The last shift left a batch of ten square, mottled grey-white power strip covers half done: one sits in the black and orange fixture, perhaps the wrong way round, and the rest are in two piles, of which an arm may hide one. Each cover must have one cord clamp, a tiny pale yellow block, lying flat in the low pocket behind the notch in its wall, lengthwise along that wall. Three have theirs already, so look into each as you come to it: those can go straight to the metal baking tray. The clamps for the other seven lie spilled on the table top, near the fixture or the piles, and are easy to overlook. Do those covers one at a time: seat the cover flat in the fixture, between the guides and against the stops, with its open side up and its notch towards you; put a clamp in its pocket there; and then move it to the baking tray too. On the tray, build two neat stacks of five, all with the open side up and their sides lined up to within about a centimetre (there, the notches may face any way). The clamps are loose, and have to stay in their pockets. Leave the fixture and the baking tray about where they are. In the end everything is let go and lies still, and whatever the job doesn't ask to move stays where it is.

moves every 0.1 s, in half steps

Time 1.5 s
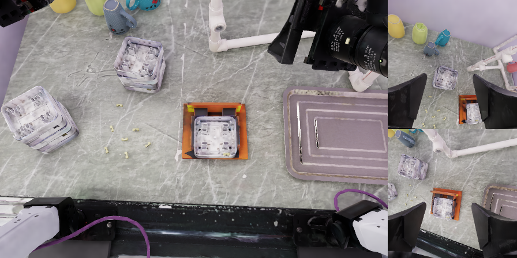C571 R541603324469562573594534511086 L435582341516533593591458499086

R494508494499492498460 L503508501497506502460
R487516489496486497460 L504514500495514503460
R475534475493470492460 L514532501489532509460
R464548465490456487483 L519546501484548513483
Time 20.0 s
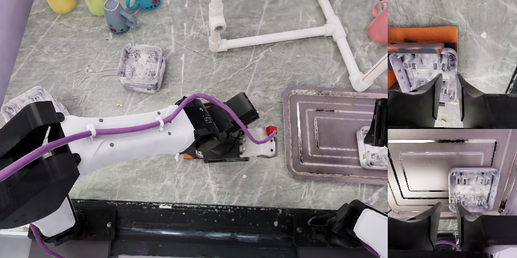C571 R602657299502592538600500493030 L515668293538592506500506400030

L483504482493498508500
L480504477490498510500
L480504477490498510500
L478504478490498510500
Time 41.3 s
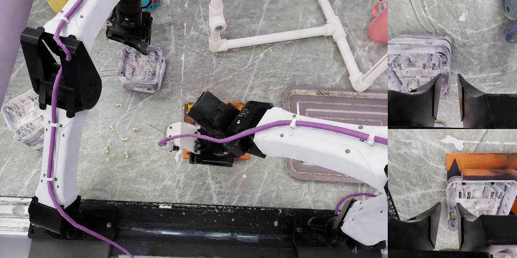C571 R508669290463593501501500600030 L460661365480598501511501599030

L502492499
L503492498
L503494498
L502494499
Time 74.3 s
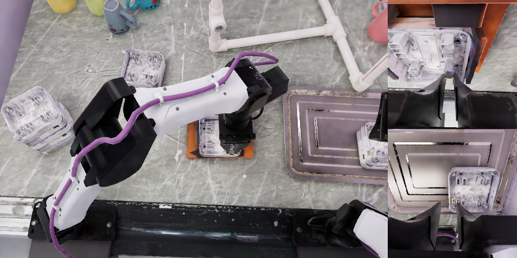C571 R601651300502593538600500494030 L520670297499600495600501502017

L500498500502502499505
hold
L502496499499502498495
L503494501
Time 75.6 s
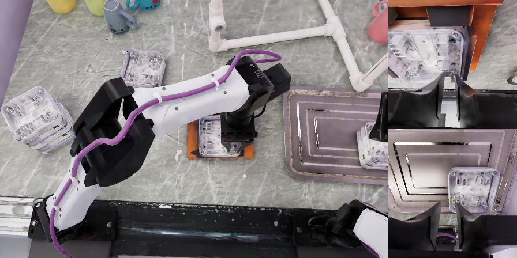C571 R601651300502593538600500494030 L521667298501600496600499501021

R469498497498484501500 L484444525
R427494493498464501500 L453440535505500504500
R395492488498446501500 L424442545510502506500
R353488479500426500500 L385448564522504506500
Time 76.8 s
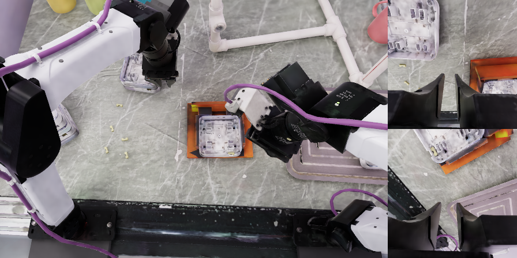C571 R536651291471595511542502591030 L477654339503596528600499494021

R326526503508418510500 L460510621526514502500
R349532509510430513500 L483518585517510502500
R366532511509438516500 L495522558512508500500
R403516515510458517500 L497512536509504500500
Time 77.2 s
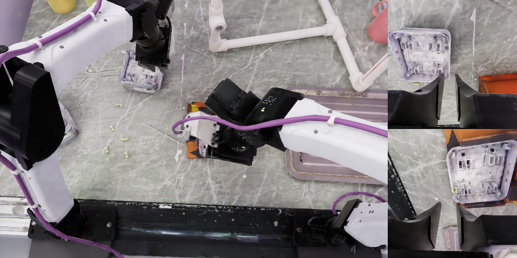C571 R518660290470595499510504599030 L473657349503594533599500489021

R429504517509472516500 L498504529508500498500
R450490517509484516500 L498502524508498498500
R459482513506488515500 L497502523506498499500
R466480512505492513500 L496502521506498499500
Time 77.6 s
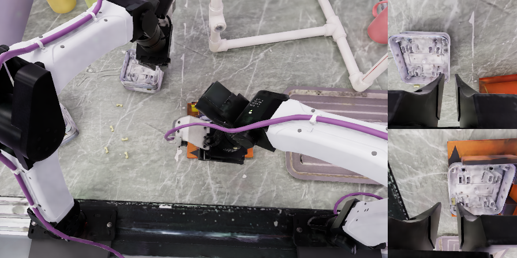C571 R514662291468595499503502600030 L474657350504594535599500488021

R468480509504492511500 L496502521
R470482508503494510500 L496504518
R472482507503494510500 L498504513
R476484506502496508500 L499502507
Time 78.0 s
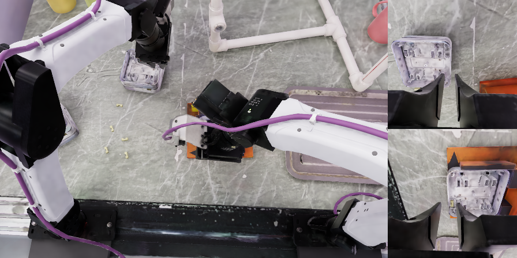C571 R512661291465594500501501600030 L473657352504593536599500488021

R486490503501496506500
R494496501
hold
hold
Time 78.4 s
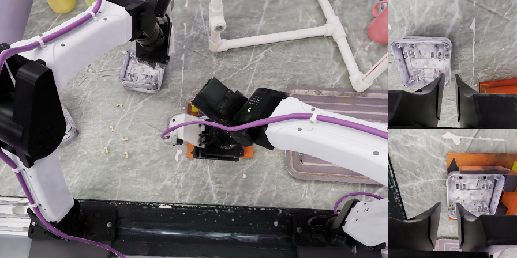C571 R510660292463593499499500600030 L473657352504593537599500488021

hold
hold
R502504499 L500502500498500501509
R502506499 L499506498498500501509
R503514498 L501516497498502501507
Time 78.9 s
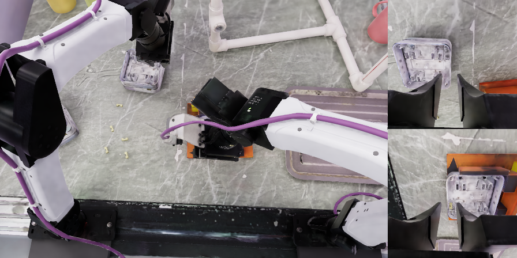C571 R510660292463593500499500600030 L473657353504593537599500489030

R505524497 L499524494
R506534494 L502536492497504502500
R511546491 L503546489497506502500
R516552489495500496500 L501552486495506503500
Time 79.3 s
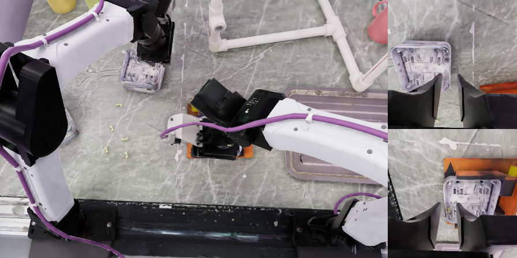C571 R509662293461592501499499600030 L474659353505592538599500487030

R517552486495500496500 L501550486495504503500
R516542489 L504540486
R515534489 L505532488
R515526489 L502524487
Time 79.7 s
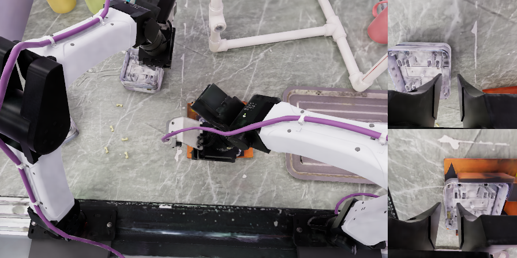C571 R508666293461592500499499600030 L474663353504592538599501487030

R516522489 L501520486
R520522487496500493500 L500520484
R522522486496500493500 L501520481494502501500
R520518487496500493500 L499520482494502501500
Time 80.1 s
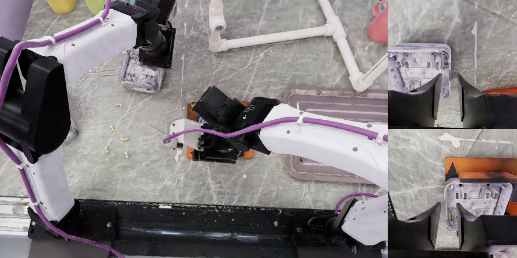C571 R510668292462592500499500600030 L473664353504593538599501487030

R514512492 L500516484
R505504497 L501510490
L503504496
hold
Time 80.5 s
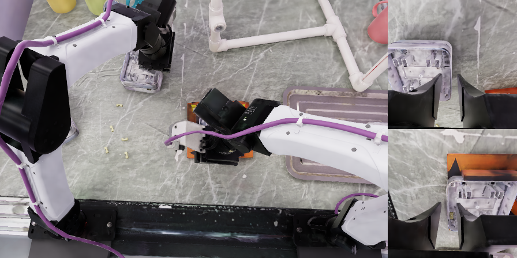C571 R511669291463593499499500600030 L473666352504593536599501487030

hold
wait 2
R503500501500500500470 L502500499499502498471
R502500499500502500470 L502498499499502498471
R502500499500502500482 L502500499500502500482
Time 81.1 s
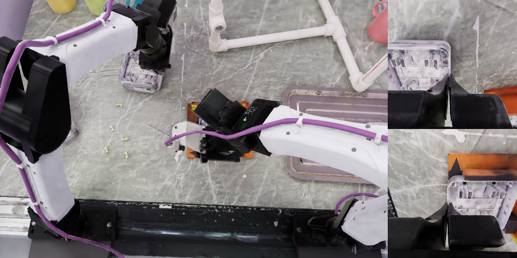C571 R511669291463593499499501600002 L473666352504593536599501486003

R501500502
R499498503501502497500
R498496501
R497488499502502495499 L500498500
R495482498501502493499 L500494500
R494466497501502493499 L500488500
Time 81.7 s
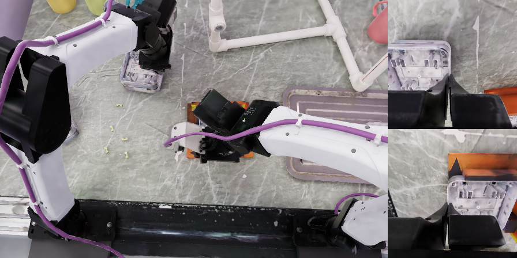C571 R511668290464593499498500600002 L473666352504593536599501486003

R494454494499502494499 L499480498
R492438498 L501466497
R489424501 L500452496
R503412505502510503499 L510436476500508500499
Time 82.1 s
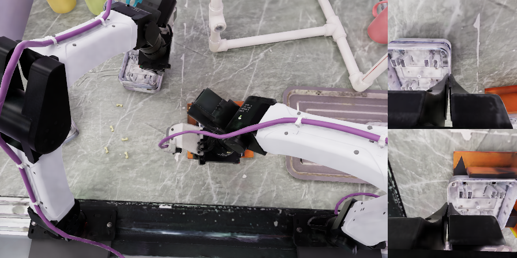C571 R511665289469595497498503600002 L473665351504594534599501486003

R518404508503518505499 L519422460502516499499
R559398511506538506499 L537414418502534499499
R594398512505558504499 L550404388503546496499
R641412515505582504499 L560414361501562497499
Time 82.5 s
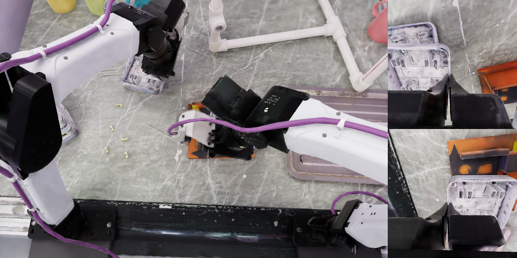C571 R518652290465594504513500599002 L479657340509594533595501470003

R675438510501596502499 L565432349500572500499
R698468502496604497499 L569458356497580502499
R700480501495606498499 L571476364496586505499
R694490499497606499499 L573484377496592505499
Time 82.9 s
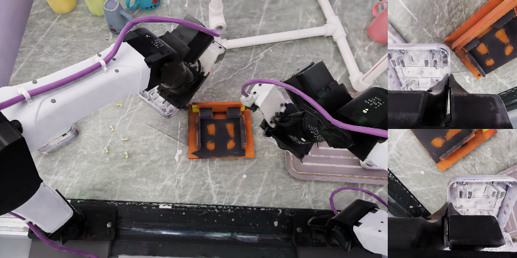C571 R547646292470593523560500580002 L492652318520595525575501434003

R692494496497604499499 L573488381497594504499
R690498495497600499499 L574488383499596503499
R687500494497598499499 L574488386499596503499
R675510494498588501499 L564494398499586503499
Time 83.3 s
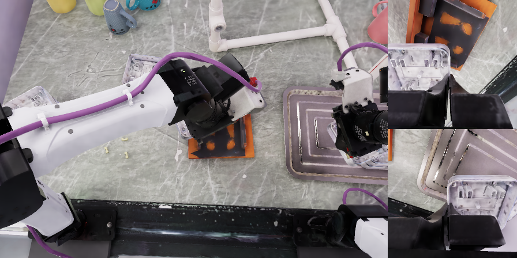C571 R579647293489593535595500531002 L505653299527596512536502407003

R659514494501578502499 L557498413499576503499
R623520498501558502499 L544506443501556502499
R594522509504542500499 L534512463501540502499
R554518518509520500499 L521512484500524500499
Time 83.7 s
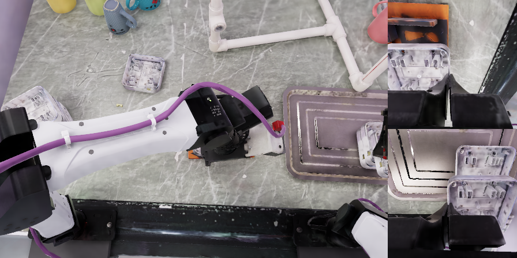C571 R599651290501594533600501494002 L511656288526596504507502400003

R531512519511508499499 L514512497501512497499
R515502519511500499499 L513508502502506495499
R508496518511498499499 L512506500501502493499
R507494517508498498499 L509504500
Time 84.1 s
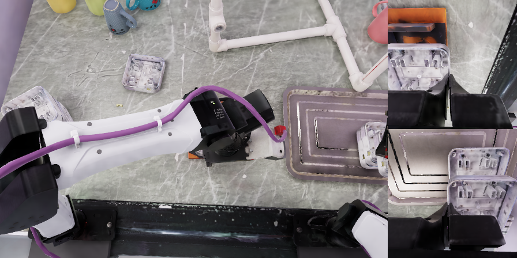C571 R600653291502594535600501492002 L512658289527596503503503400003

R505494513506500499499 L506500499
R506494510506500499499 L506498499
R506494510 L505498497
R505494509 L503498498
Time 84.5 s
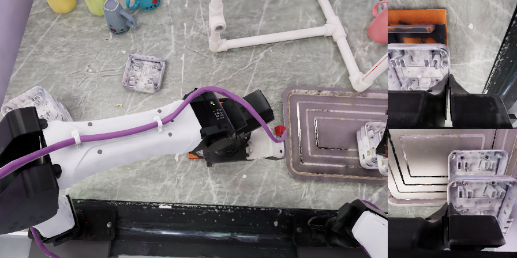C571 R601653292502593536600500493002 L513658289528596503503503400003

R502494508 L503498496
R503496505
R502496503
R501496502
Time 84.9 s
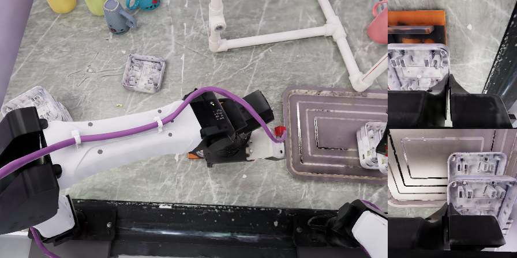C571 R601652292502593537600501493002 L513658288528596503503502400003

R501496502
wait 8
R499498507 L501498502
R499498514500498500499 L501500502
R500502525 L500506504
R502506536 L501512506501498497499
R504508544 L501518506
R506510544 L503522505
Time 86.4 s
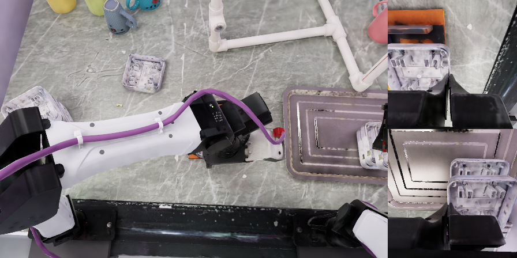C571 R600654296500593536600502495002 L513660288528596503503502400003

R507510537504504495499 L507518508500498496499
R508512527504504495499 L512518509501498493499
R508512518504504495499 L516514507
R506516510501506497499 L519512505
